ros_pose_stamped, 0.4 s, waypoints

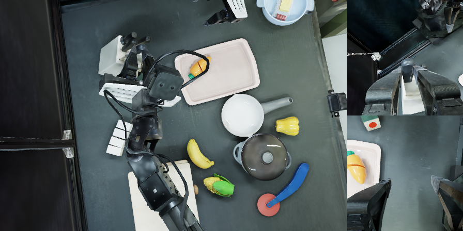R 32 -278 106, 61 8 -79, 20 -98 6, 60. L 192 -151 235, -10 -96 -27, -84 23 -49, 14. Camera 152 42 776, -2 -10 -99, -99 15 0
right_pose: {position: {x: 0.0315, y: -0.2778, z: 0.1056}, orientation: {x: -0.940, y: -0.103, z: -0.326, w: 0.006}}
right_gripper: {position: 0.0598}
left_pose: {position: {x: 0.1921, y: -0.1512, z: 0.2352}, orientation: {x: 0.358, y: -0.713, z: 0.507, w: 0.325}}
left_gripper: {position: 0.0145}

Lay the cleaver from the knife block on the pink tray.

right_pose: {position: {x: 0.0315, y: -0.2778, z: 0.1056}, orientation: {x: -0.940, y: -0.103, z: -0.326, w: 0.005}}
left_pose: {position: {x: 0.1478, y: -0.1358, z: 0.3057}, orientation: {x: 0.458, y: -0.632, z: 0.521, w: 0.346}}
left_gripper: {position: 0.0000}
